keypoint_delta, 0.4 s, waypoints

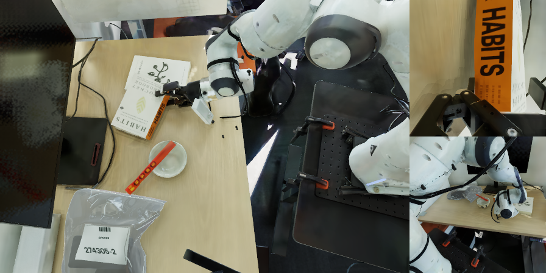R -160 891 516, -93 36 -1, -36 -93 -1, 70. Camera 950, 0 93 38, 100 0 0

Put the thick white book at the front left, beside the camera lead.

R481506500500498497501508499
